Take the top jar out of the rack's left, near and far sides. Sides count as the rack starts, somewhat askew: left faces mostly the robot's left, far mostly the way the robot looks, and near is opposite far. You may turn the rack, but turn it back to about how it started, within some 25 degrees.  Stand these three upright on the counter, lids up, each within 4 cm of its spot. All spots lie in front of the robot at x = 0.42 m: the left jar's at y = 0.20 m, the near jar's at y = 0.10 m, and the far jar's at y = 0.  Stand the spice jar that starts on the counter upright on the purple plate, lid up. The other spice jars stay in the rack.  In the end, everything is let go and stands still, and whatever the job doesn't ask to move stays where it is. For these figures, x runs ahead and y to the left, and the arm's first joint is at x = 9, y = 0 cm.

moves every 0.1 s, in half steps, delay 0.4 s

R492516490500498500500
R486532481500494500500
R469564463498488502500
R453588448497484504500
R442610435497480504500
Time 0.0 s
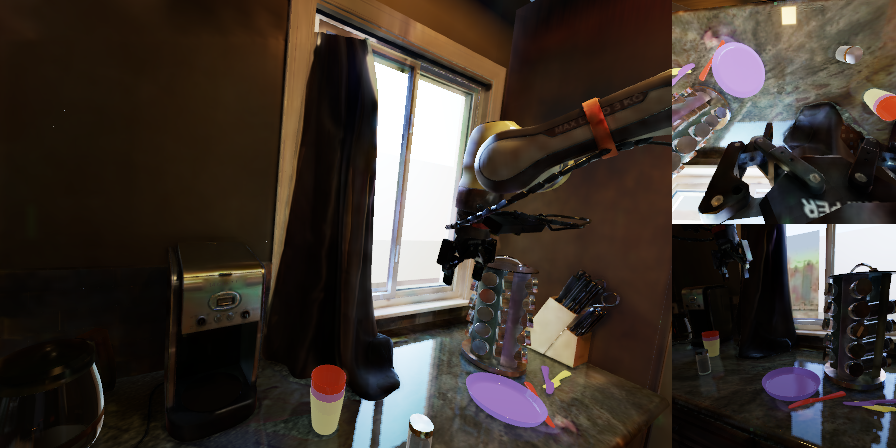C505 R571542404500599515409506460088e634462293

R437620426497480505500
R438624424497478505500
R438624424497478505500
R438624424495478505500
R437624426495478505500
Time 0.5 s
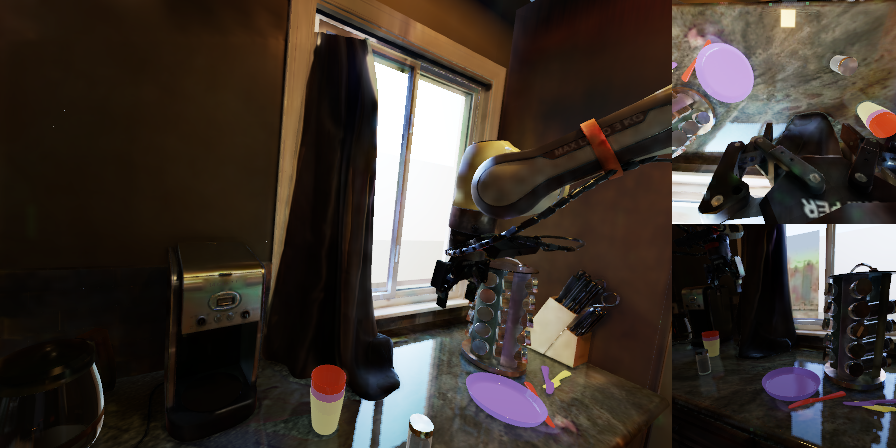C505 R565555397500599513412506453088e634461294

R439620429495480505500
R440618431495480505500
R450598443495484503500
R458578455495486503500
R471546474497492504500
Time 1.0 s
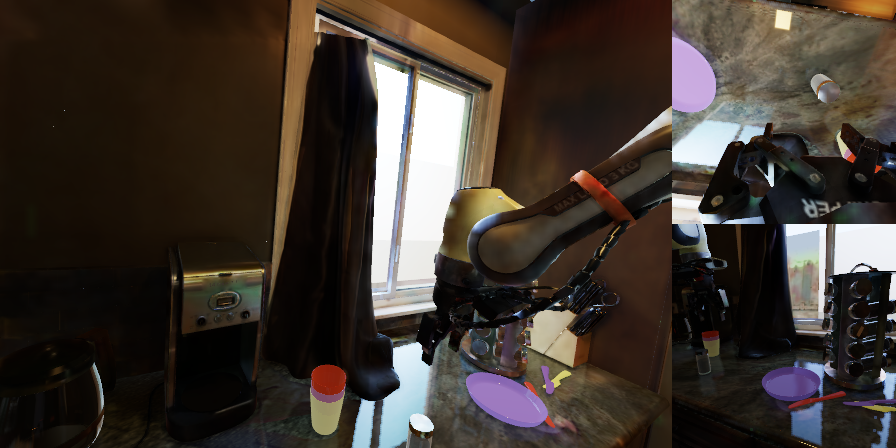C505 R554578382496599511420503441088e631460300

R480522488
R487506495
R490498498
R490496498
R493496496
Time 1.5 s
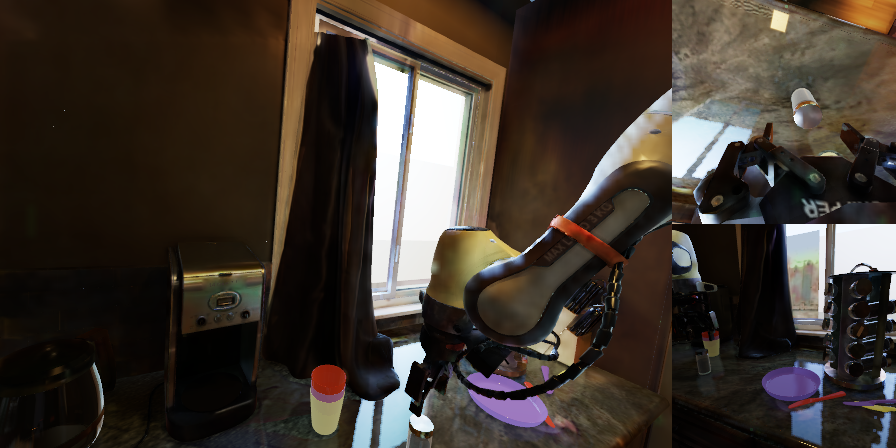C505 R547595373495600508426502433088e623459309

R495498497
hold
hold
hold
hold
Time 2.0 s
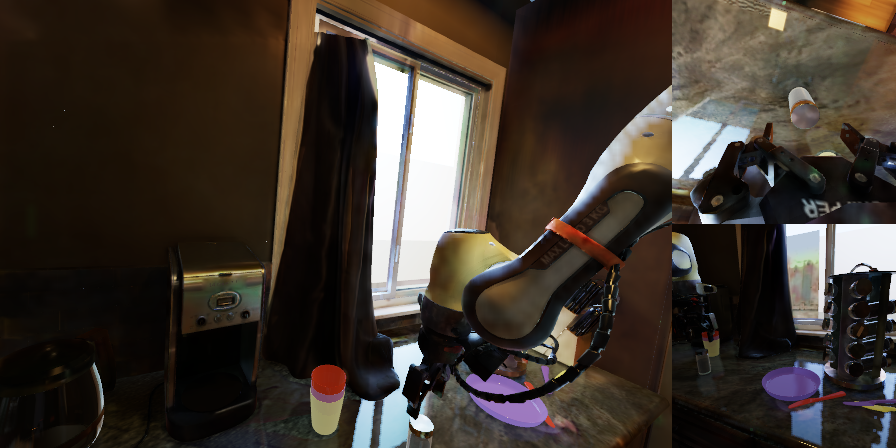C505 R546595373493599508426500433088e622459310

R502520500
R500544500
R500568498498500498494
R503586496498502498494
R504580501499502496493
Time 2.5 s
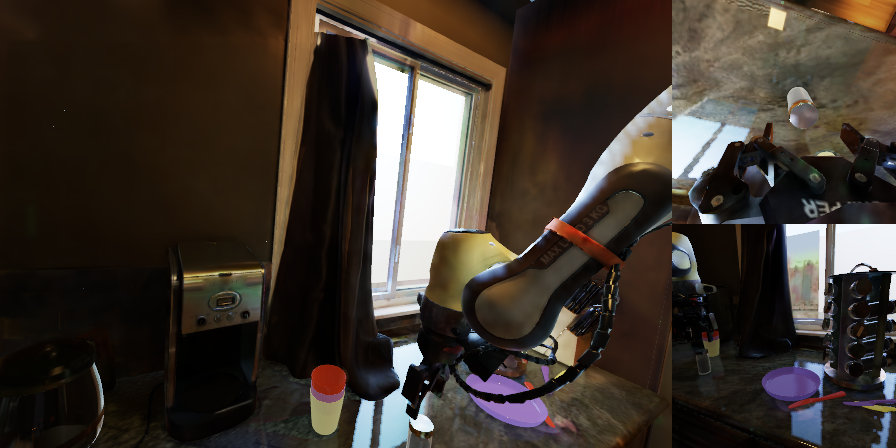C505 R545595373493599508426500433088e621459311

R505570503
R503546505
R503526505
R501512506
R500506508
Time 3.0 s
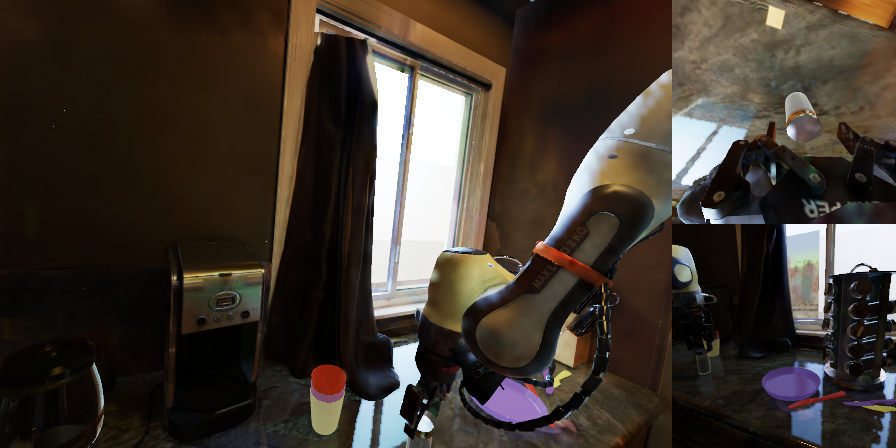C505 R545605372492599508426499432081e616459317

R500504508502502498460
R502504509502502498460
R500504508500502498460
R501504506500502500460
R500504502500500500460
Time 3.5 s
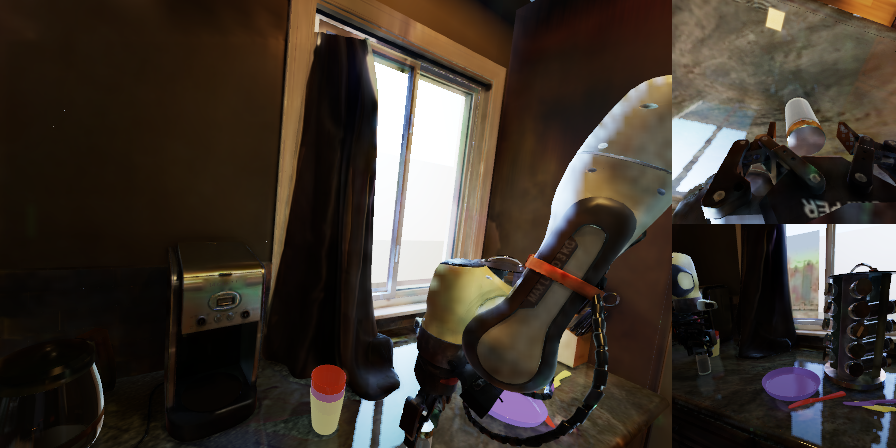C505 R545609371493599507426499432079e612460321

R500502500500500500460
R502474498500500500460
R502444500500500500460
R515418507500500500460
R526398513
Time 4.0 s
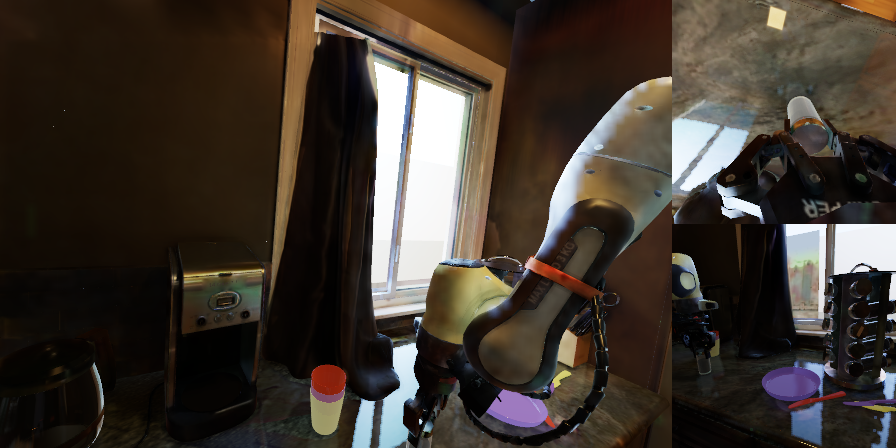C505 R545609373493599508426500433045e612460321

R525412507
R521436498
R513462486
R510480480496496501490
R508488479494496501490
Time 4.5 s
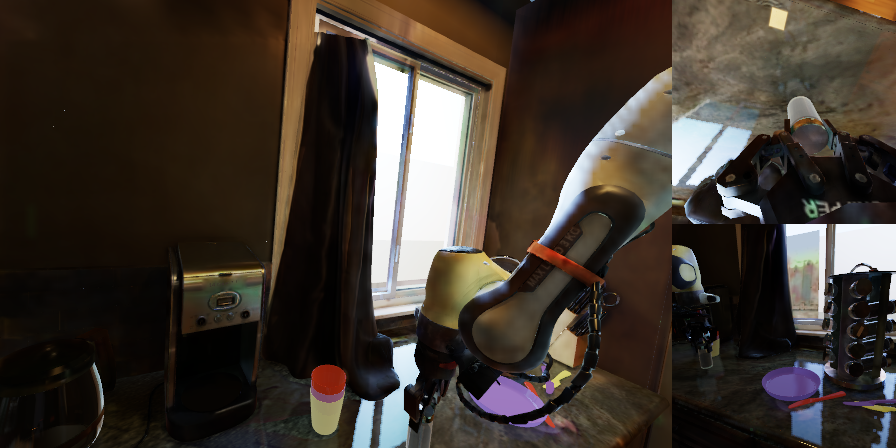C505 R546602375494599509425501434045e616459317

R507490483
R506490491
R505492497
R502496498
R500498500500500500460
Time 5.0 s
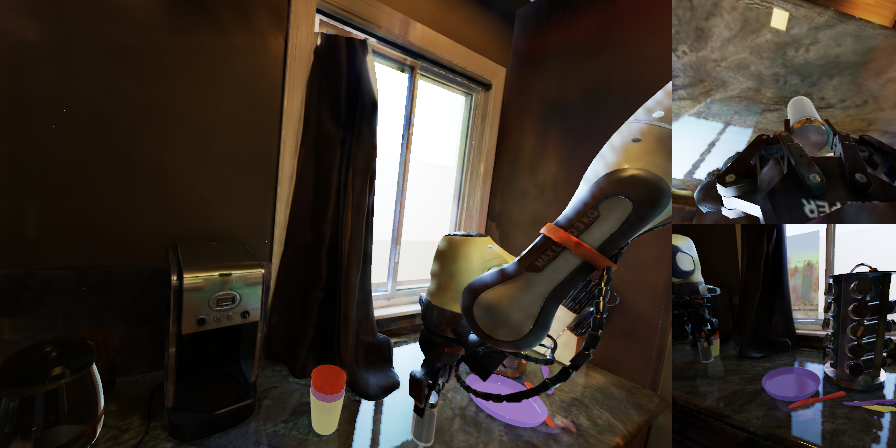C505 R547596375494599508426501433045e621459311

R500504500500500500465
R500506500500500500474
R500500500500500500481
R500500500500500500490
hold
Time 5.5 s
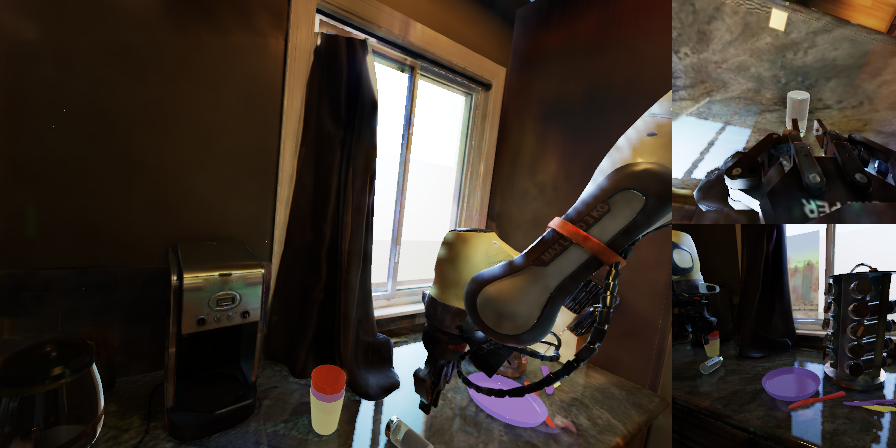C505 R548595374493599508426500433023e623459309

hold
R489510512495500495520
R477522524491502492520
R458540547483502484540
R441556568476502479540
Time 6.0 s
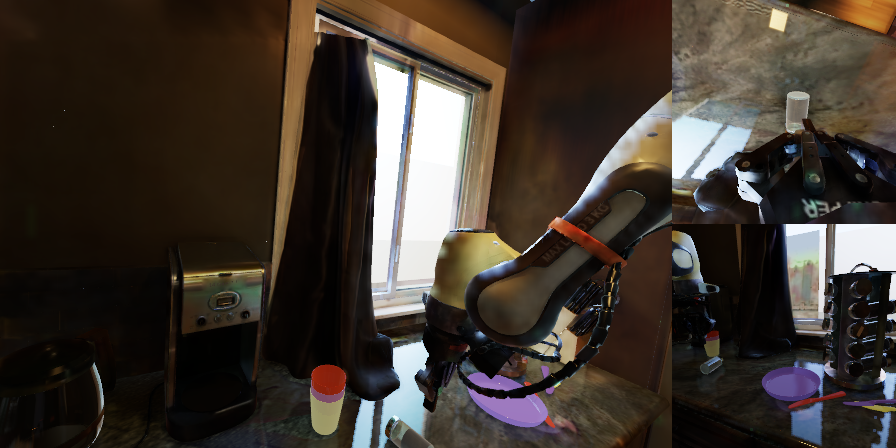C505 R548595374493599508426500433000e622459310

R438564577476504477540
R439568580478504477540
R455558562485504483534
R471544543490504488525
R484528529496504491516
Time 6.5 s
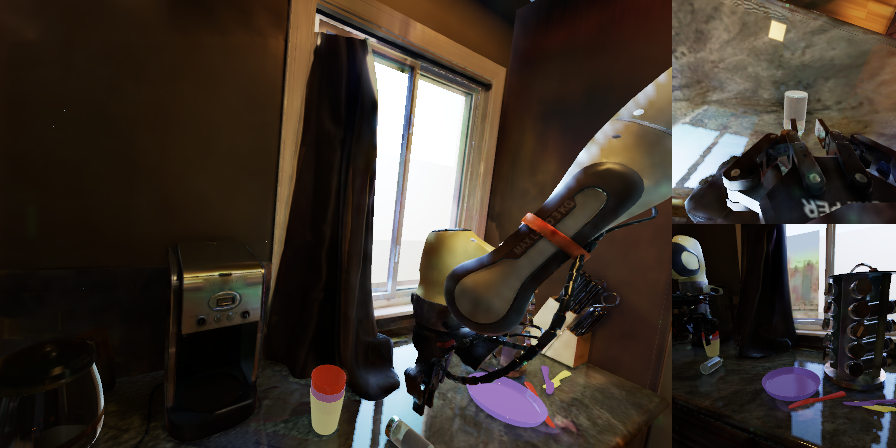C505 R545597377499600501426500433035e617459316

R492516521499502494507
R496508518503502495500
R499506516503502495500
R499508514
R498508510
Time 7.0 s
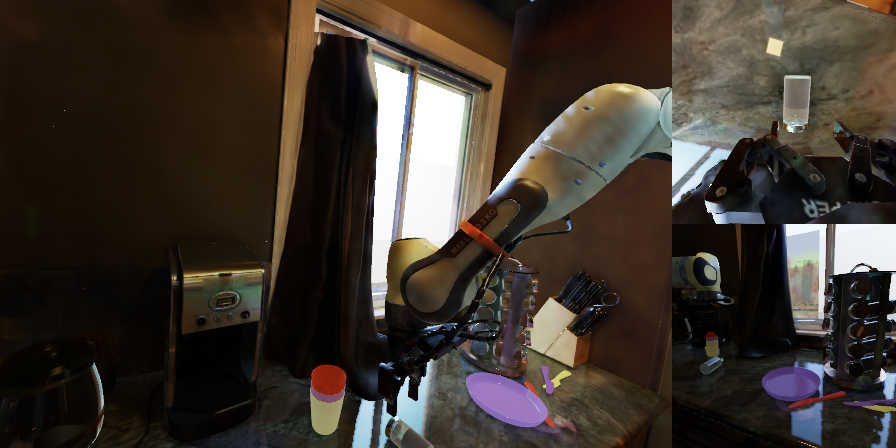C505 R539604383505599491426498433074e606463332

R497508505
R496506499
R496502497
R499498496
R500496498
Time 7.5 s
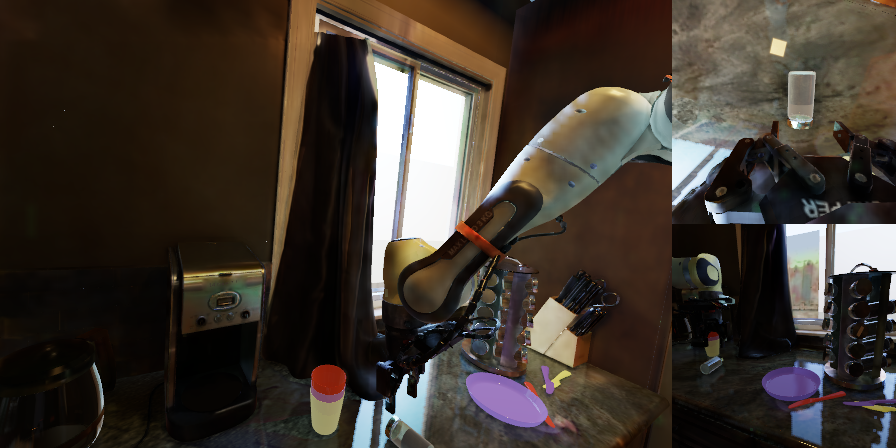C505 R539604386507599492425500434074e605464333

R502496498
R502496500
R502496500
R502496500
R502496498
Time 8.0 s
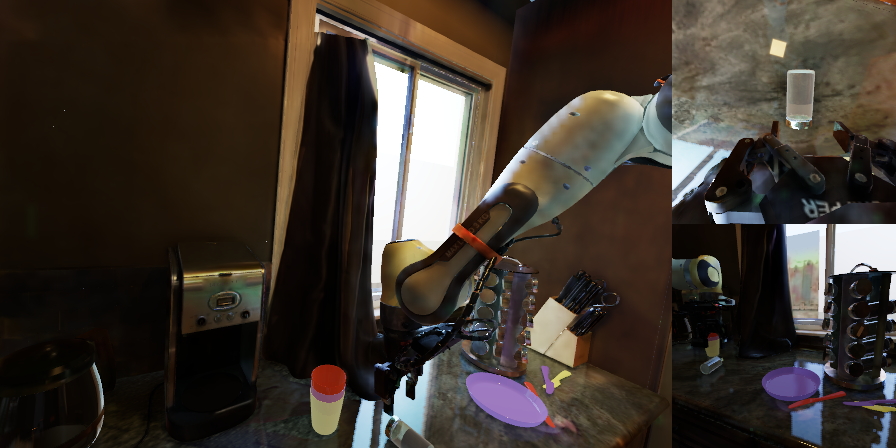C505 R538605385508599492425500434074e604464334

R502496498
R502496498
hold
hold
R503500496
R503502496
R503502496
R503502496
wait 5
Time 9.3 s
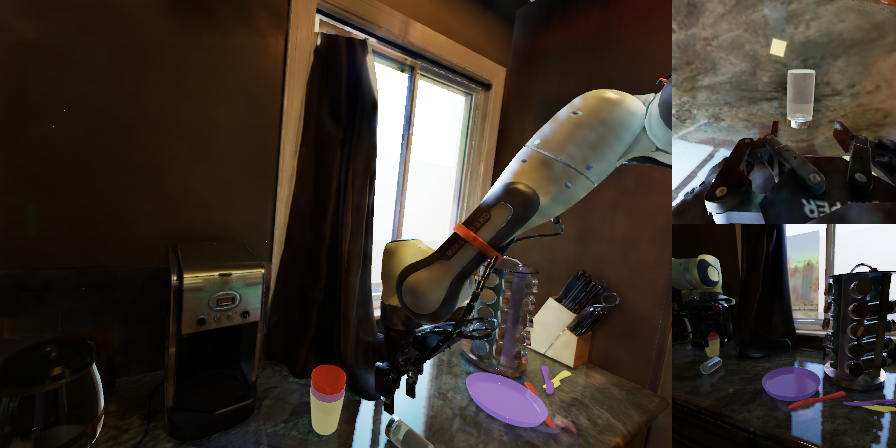C505 R538605385508599492425501434074e605464334

R503518496
R508538491
R508556491
R503572495
R498578502
R495580505
R492572511
R491562513
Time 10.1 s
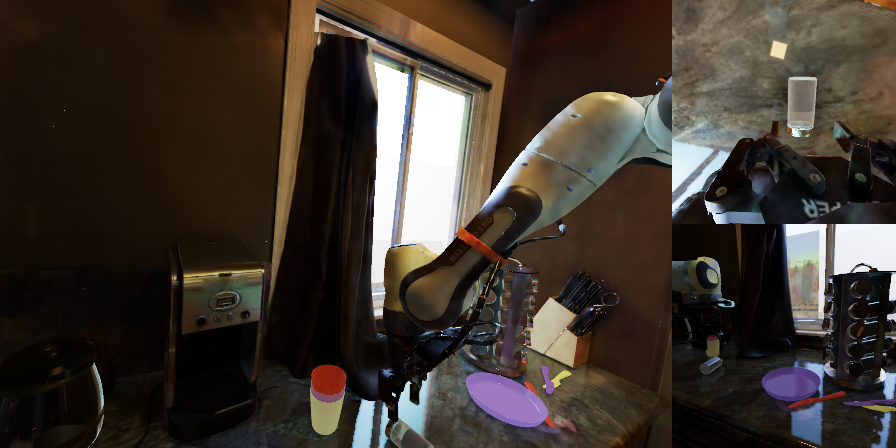C505 R540608383508599492425501433074e604464335

R491544513
R489528514
R487520514
R487514516
R487514516502502502460
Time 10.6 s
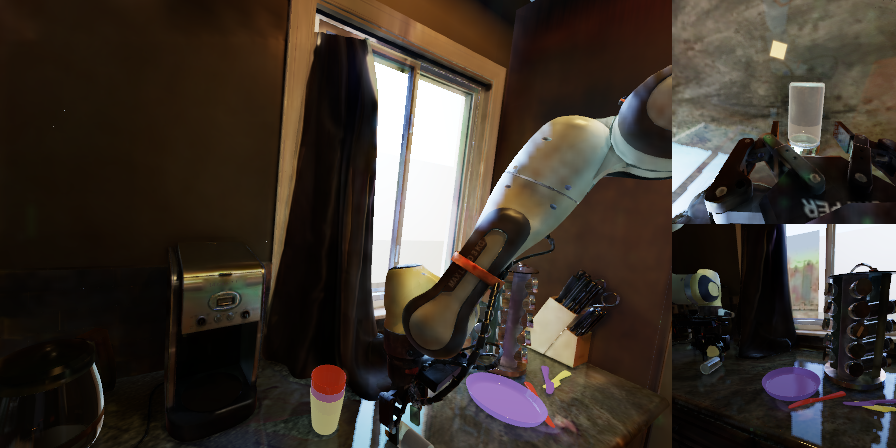C505 R541618382509599491426501433074e600467340

R487514516502502502460
R489514512502502502460
R492512509502502500460
R495508503500502500460
R496504499500500500460
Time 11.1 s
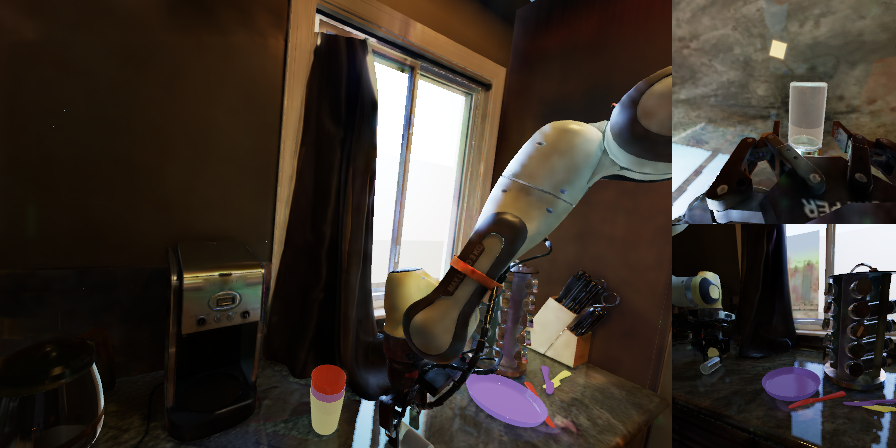C505 R541620382508599491425500433066e599468342

R500484498500500500460
R505462497498500500460
R517444497
R529426496
R530430494
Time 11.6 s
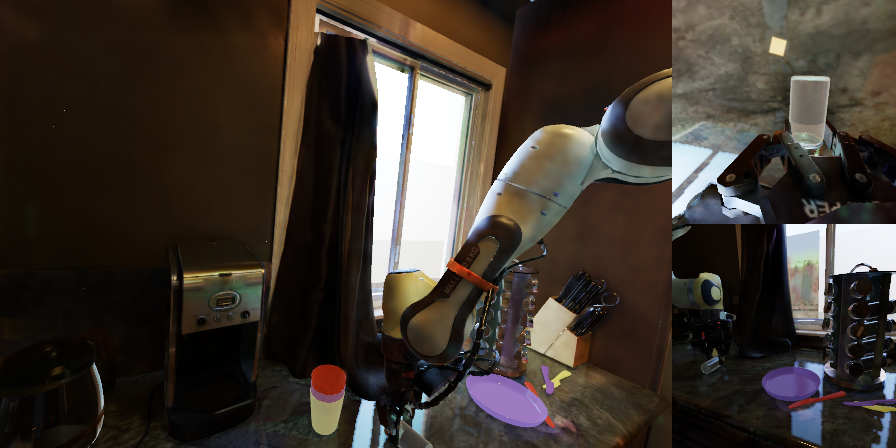C505 R540621384507599492425500434045e599469343

R528442491
R525458487
R524470484
R519476487
R509480494
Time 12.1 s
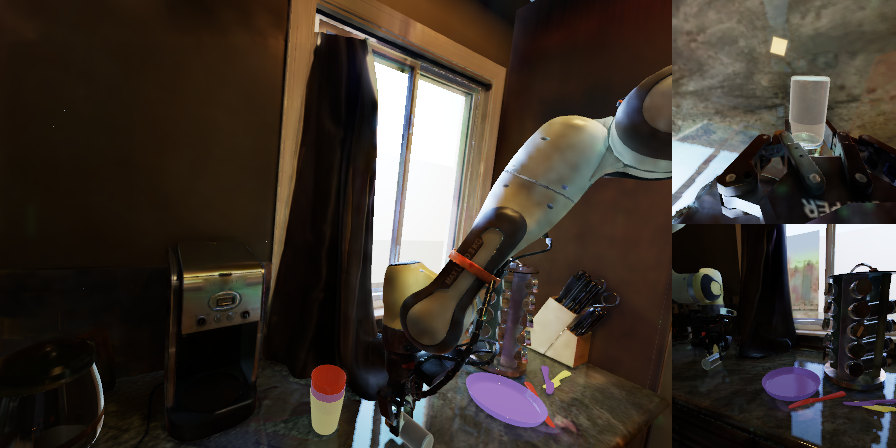C505 R540616386507599493424501434045e601467340

R501486496
R496492499
R494500499
R496504501
R498506502
